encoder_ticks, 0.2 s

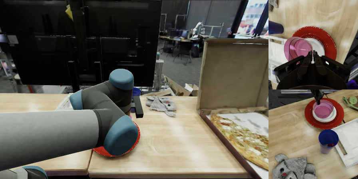R joints -214 -109 128 -117 -76 27, 409 -40 99, 24 14 -96, -83 -48 -28, 4. Camera 2 -239 535, 84 29 -47, 35 -94 4
-385,812,3509,720,1187,2355,4

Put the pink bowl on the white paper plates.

-391,746,3544,750,1189,2349,0
